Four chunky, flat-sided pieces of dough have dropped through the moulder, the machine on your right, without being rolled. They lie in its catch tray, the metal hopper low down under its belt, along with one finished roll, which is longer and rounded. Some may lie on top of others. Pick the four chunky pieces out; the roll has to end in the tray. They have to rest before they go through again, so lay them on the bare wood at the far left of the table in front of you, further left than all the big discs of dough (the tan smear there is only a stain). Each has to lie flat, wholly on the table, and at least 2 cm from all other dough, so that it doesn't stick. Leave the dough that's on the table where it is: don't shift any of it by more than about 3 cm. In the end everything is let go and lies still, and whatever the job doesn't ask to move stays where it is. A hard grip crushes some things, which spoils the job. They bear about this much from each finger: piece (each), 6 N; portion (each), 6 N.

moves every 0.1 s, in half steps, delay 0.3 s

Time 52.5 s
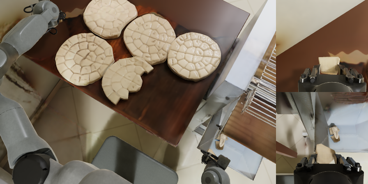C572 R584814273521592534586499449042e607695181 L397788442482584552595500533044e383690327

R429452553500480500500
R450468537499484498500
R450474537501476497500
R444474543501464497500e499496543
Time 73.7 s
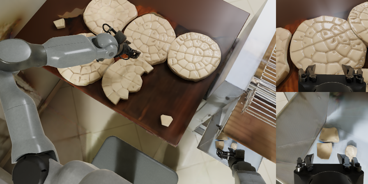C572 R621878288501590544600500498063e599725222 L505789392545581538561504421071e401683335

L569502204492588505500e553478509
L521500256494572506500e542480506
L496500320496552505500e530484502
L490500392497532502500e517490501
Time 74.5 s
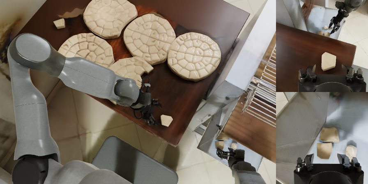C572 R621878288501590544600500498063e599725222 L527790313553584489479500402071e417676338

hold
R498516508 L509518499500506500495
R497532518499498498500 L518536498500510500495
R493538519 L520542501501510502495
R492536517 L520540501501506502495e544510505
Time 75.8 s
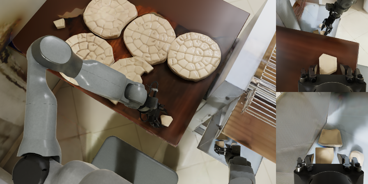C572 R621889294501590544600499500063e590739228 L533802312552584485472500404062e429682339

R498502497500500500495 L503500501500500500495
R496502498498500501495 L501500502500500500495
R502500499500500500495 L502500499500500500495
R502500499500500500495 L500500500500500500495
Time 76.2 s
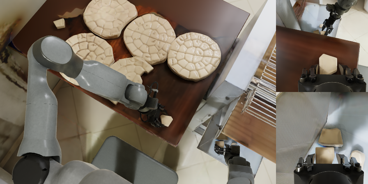C572 R620889294501590544600499499056e589740228 L534803312552584485472500404056e430682340

R500500500500500500495 L500500500500500500495
R501500497500500500495 L500500500500500500495
R501500497500500500495 L500500500500500500495
R499500498500500500495 L500500500500500500495
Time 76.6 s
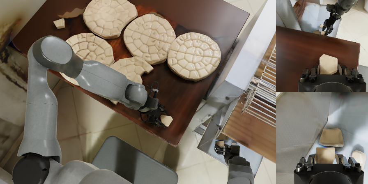C572 R620889294501590544600499499050e589740229 L534802312552584485472501404050e430682340

R500500500500500500495 L500500500500500500495
R500500500500500500495 L500500500500500500495
R500500500500500500495 L500500500500500500495
R500500500500500500495 L500500500500500500495
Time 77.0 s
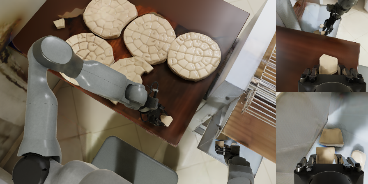C572 R620889294501590544600499499044e589740228 L534802312552584485472501404044e430682340

L500500500500500500495
L500500500500500500495
hold
hold
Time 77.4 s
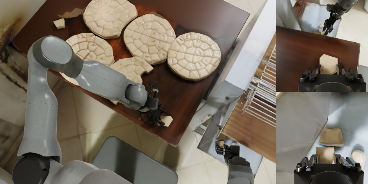C572 R620889294501590544600499499040e589740228 L534802312552584485472501404038e430682340

hold
hold
R500486500 L500484500
R500470500 L500470500
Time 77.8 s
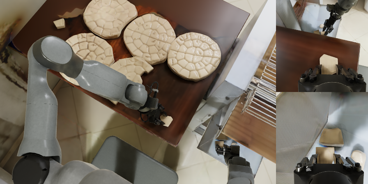C572 R620889294501590544600499499039e590739228 L534802312552584485472501404036e430682339

R505458497 L503458501
R507452493 L502456499
R506448484 L502448499
R506444480 L502442499e491452489
R507464486 L503462501e497464492
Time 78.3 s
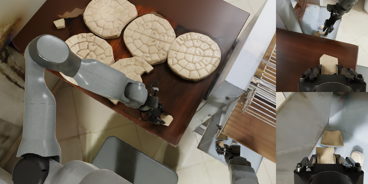C572 R619884294501590544600499499039e594733227 L534797312552584485472500404036e428679339

R507484496 L500488500
L495504496
L498502497
hold
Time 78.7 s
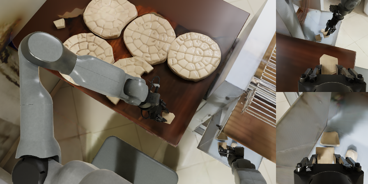C572 R620876291501590544600499499039e599724224 L534789312553584486472501404036e426673338

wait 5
L500500522500494500500e493500500
L493502585500476500500e476504499
L476504677503452501500e451508498
L441504764507430503500e430510495
L391502819507412503500e413514490
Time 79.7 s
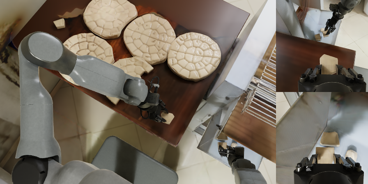C572 R620876291501590544600499499039e599724224 L534789314553584486475500403036e425673338

L416500710506442501500e442510492
L370500719506436501500e436512486
L287496768503412501500e415516479
L314498721504432502500e429514482
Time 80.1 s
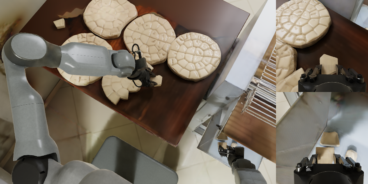C572 R620876291501590544600499499039e599724224 L520790362552585514522503402036e412675336

L280494691503432501500e433516477
L203490696501410497500e417522467
L243496658504430502500e431518470
L238498606501436502500e440518470
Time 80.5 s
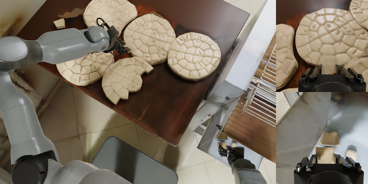C572 R620876291501590544600499499039e599724224 L487790404539584537564503423036e398678333

L197490587500424496500e433520462
L239494570503440501500e443518467
L266498529500448500500e454516470
L277492512500446496500e457516470
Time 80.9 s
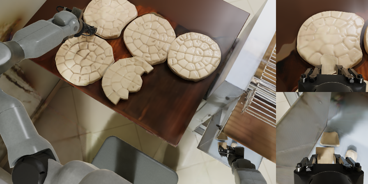C572 R620876291501590544600499499039e599724224 L435789432517584551594502465036e386681328

L239494504502442499500e450518463
L337500490500466500500e470512476
L445496495500488500500e490504492
L491496501
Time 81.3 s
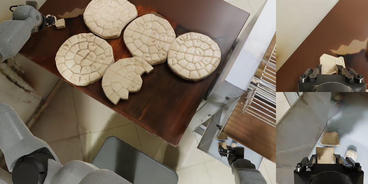C572 R620876291501590544600499499039e599724224 L384788438496584554600501506036e375685321

hold
hold
hold
hold
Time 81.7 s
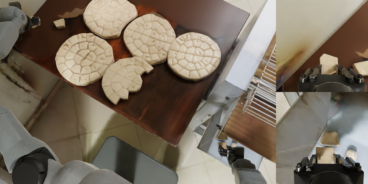C572 R620876291501590544600499499039e599723223 L370788437491584554599501516036e372686318

R497472485
R494444473
R483416463501508502500
R472402461501514502500
R452398462503514501500
R447400465503516501500
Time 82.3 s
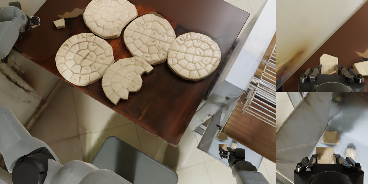C572 R619870287502590544600499499039e603717219 L370788437491584554599501516036e372686318

R438402466504516502500
R438400471504516502500e503452394
R435400477504518502500e497464395
R436398489505518504500
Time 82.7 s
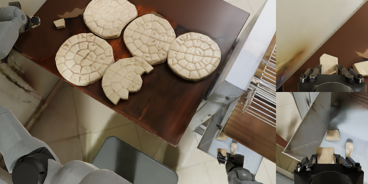C572 R610851279507590543599498489039e608701204 L370788437491584554599501516036e372686318

R430400498500518504500
R431400504499518503500
R424400515499516503500
R425402517498516504500
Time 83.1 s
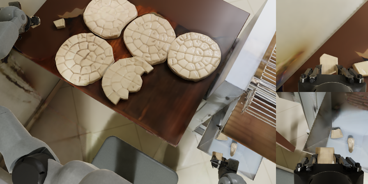C572 R598833273511590542597498477039e608694186 L370788437491584554599501516036e372686318

R422404526498516504500
R420408535499516503500
R413418546499512503500
R410426553499508503500e509484596
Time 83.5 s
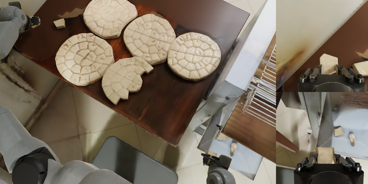C572 R585815273516592536593499463039e607690182 L370788437491584554599501516036e372686318

R420444556501490502500e505488582
R427462554503474501500
R443474541503474501500
R444478546504476500500
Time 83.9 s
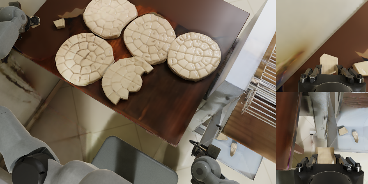C572 R570800280517593533589499455039e608687193 L370788437491584554599501516036e372686318

R443482551504476500500
R440484555503474501500
R443488556503474501500
R444492557504476500500
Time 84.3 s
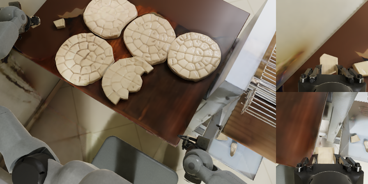C572 R559794289512592537596500470039e608685204 L370788437491584554599501516036e372686318

R444492557504476500500
R462496536503484501500
R466496536503486501500e493506533
R463498535501484502500
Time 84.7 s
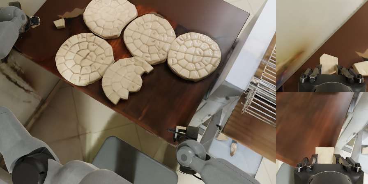C572 R548792299505591541599501487039e606683215 L370788437491584554599501516036e372686318

R460496538503484501500
R468496532503488501500
R473498524501490502500
R483498518500492500500
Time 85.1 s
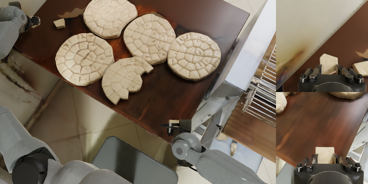C572 R541791306500591542600501498039e605683222 L370788437491584554599501516036e372686318

R485498514500494500500
R484498515500494500500
R485498514
R487498513503496501500
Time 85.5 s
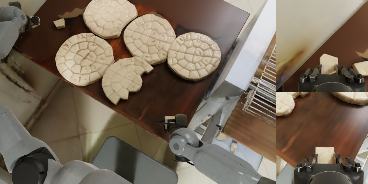C572 R537791310497590543600501504039e603683227 L370788437491584554599501516036e372686318

R486498511501494502500
R486500511
R489498512500496500500
R490498506
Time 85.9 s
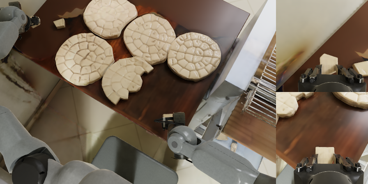C572 R535791312496590543600501507039e602682229 L370788437491584554599501516036e372686318

R492500503
R495500503
R497500502
R497500502
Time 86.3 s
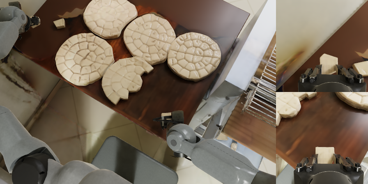C572 R534791313496590543600501509039e602682230 L370788437491584554599501516036e372686318

R497500502
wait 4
R498516501 L499520498
R498532501 L499538498
R499538498 L497548495
R501536497 L495546496499500503500
R500528500 L496538498
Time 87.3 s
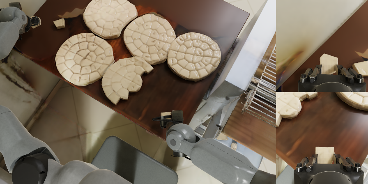C572 R533792314495590544600501510039e602683231 L370790437491584554599500516036e373687319

R501524497 L497528499
R499522498 L496522500
R501522497 L496520500
R501514497502500499527 L498512501501500502528
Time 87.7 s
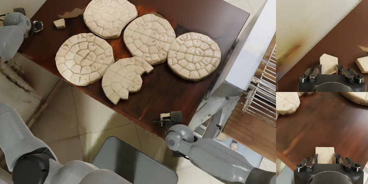C572 R533798315495590543600501510039e601686233 L370798437490584553599501516036e376689322

R501506497502500499527 L498504501501500502528e508494505
R501502497500500500519 L500500500500500500520e505492504
R501502497500500500505 L499500498500500500505
hold
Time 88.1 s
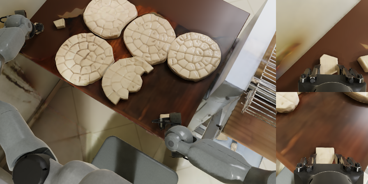C572 R533801315495590544600501510053e601688234 L370801437490584554599502516050e377690323

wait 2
R502476499 L497476499
R502454499 L497450499
R503440505500500500506 L501436502500500500507
R502440506502500499506 L506438501500500500507
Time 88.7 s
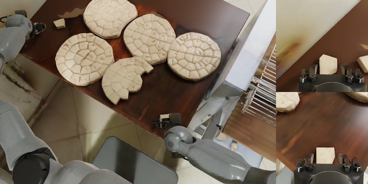C572 R533801314495590544600501510064e601688234 L370801437490584554599502516062e377689323

R503460508 L504464500502500499506
R500482504 L503490498
L500504496e505492504
Le508492505
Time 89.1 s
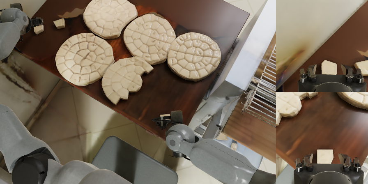C572 R533791314495590544600501510069e601683231 L370789437489584554599502516068e373685319

hold
hold
hold
hold
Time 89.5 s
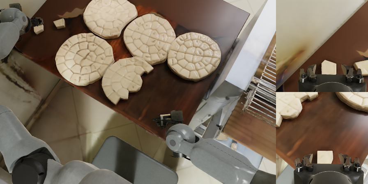C572 R533790314495590544600500510070e602682231 L370789437490583554599502516069e373684319

hold
hold
hold
hold
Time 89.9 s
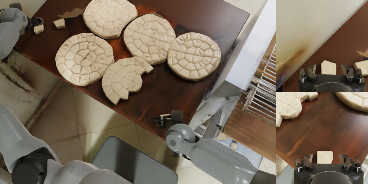C572 R533790314495590544600500510070e602682231 L370789437490584554599502516069e373684319

R520504480498510501508
R540508458496520500508
R551512446496524500505
R553512445498524501500
R554512444498524501500
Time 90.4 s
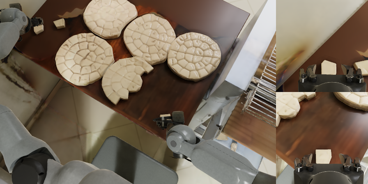C572 R536790312497590543600500506074e602682229 L370789437490584554599502516069e373684319

R535510461498516501500
R536508463498516501500
R545510455496520500500
R554514444496524500500
